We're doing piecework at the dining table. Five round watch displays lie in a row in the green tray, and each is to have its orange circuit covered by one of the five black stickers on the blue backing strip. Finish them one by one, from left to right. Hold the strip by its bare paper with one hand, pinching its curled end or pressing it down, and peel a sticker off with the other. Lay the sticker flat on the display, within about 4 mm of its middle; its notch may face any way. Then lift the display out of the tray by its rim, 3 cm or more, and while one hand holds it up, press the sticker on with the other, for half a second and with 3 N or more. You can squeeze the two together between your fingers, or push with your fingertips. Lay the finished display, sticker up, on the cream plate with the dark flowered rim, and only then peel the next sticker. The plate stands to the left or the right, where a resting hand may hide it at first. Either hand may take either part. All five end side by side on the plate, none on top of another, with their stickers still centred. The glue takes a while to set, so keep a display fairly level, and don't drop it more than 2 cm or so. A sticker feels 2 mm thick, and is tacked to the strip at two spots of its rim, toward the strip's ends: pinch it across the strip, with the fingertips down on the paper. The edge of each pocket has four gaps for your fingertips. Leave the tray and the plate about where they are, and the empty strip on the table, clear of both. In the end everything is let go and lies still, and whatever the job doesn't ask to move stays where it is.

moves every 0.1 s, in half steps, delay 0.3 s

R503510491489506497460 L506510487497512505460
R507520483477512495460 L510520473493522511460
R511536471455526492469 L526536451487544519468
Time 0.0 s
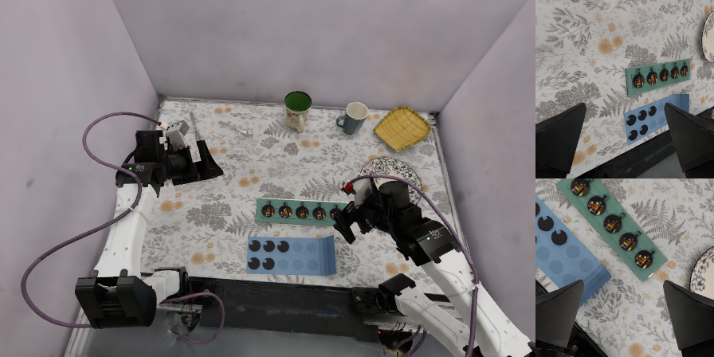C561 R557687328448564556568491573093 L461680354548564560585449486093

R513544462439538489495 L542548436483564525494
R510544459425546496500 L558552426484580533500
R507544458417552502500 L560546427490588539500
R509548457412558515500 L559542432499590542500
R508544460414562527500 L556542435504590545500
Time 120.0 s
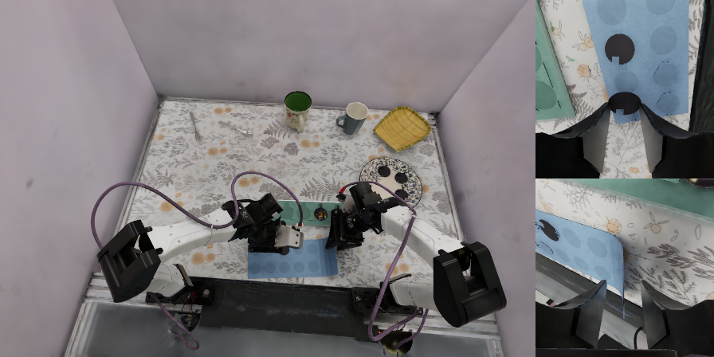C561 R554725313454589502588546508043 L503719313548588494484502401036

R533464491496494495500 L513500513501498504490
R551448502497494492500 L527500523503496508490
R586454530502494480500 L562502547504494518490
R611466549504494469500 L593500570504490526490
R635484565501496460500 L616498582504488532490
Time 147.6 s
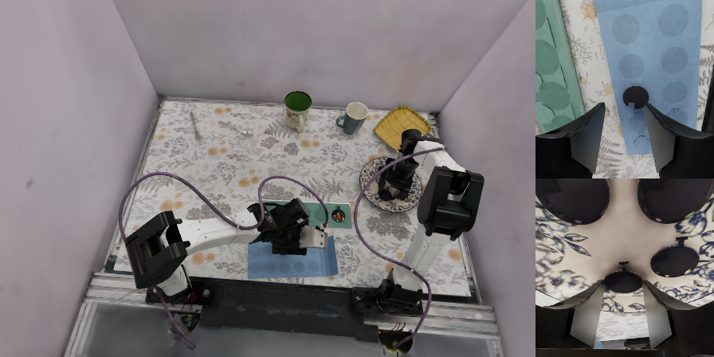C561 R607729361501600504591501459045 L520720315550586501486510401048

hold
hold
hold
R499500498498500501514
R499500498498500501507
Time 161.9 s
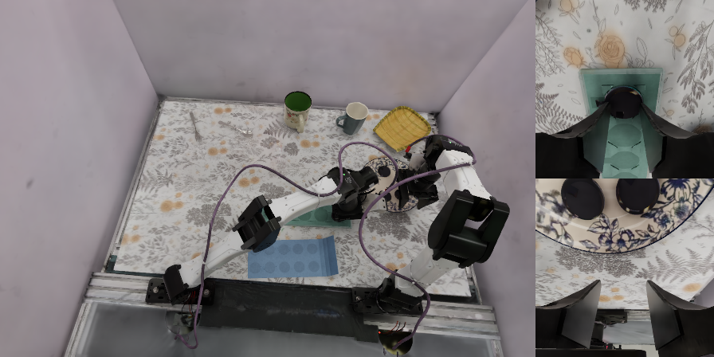C561 R617715344500600504600500501052 L565728341539592500494502400036

L503494503
L503494503
L501494504
L501496502
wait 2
L501498502501502497514
L501498502501502497506
hold
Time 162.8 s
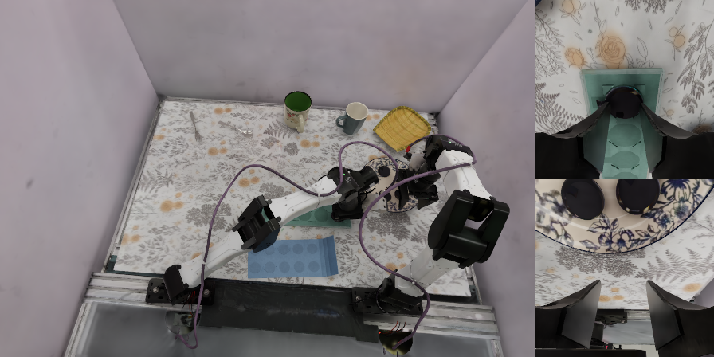C561 R617715344500600504600500501052 L565728341539592500494502400036

L502496499
L501484497
L502472499503500495500
R485502501500502500500 L498440507511498494500
R468504500500506500500 L495410516521496493500
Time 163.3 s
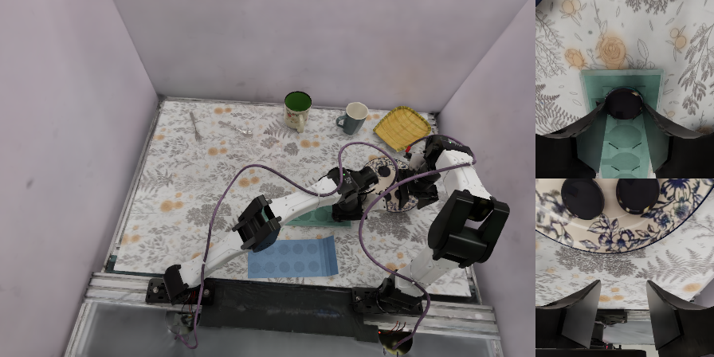C561 R617715344500600504600500501052 L565728341540592500494502400042

R429510501503508501500 L478376524553490495500
R392516500503510503500 L462356525582486498500
R356522497505510503500 L437360502605490505500
R338516501509512503500 L442358490620496504500
R335514504514512504500 L435380477624502505500
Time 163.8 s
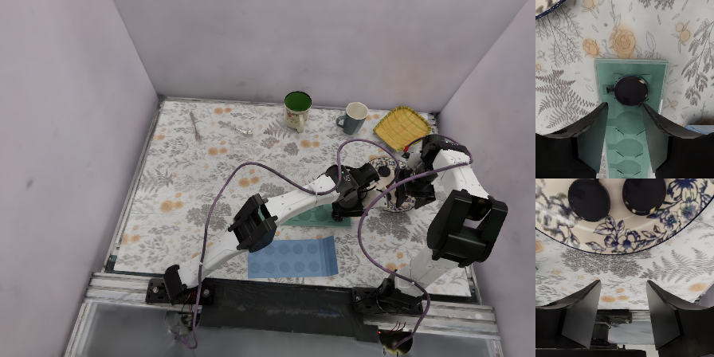C561 R613716344500600503600500499052 L562721343539592510497513401041

R335516504513510506500 L427396478624504505500
R351520503513508506500 L422418482613506503500
R366522502511506507500 L424424481601508498500
R395532501506504506500 L442440485575508496500
R420542499504504505500 L456456489552506497500
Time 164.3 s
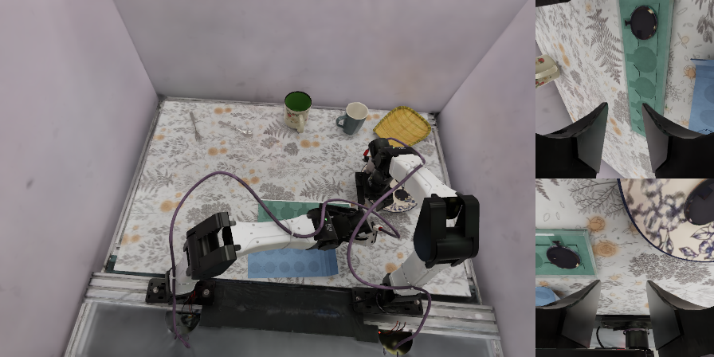C561 R580720344499600505600501502052 L543704330535570563482571432041

R448546496 L483462499534500495500
R466544492499504503500 L493470504522496495500
R480530492 L499474504515494495500
R485520492 L499478503511496494500
R489514491 L498482501509496495500
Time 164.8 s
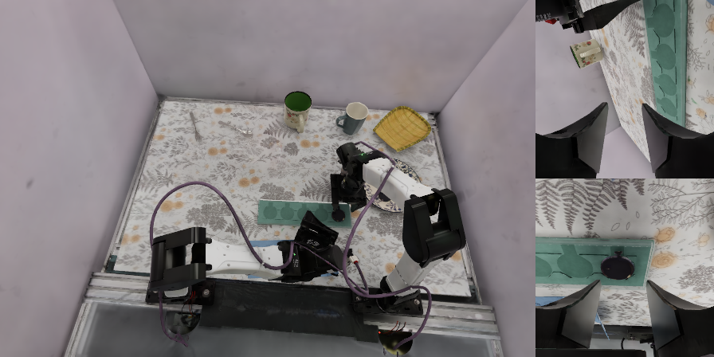C561 R566725345498600508600502502052 L534701327539550577475586456041

R491514491 L498484501509496497500
R490514489 L498486501508496497500
R490514489 L498490501506496498500
R492512488 L496494501
R494506494
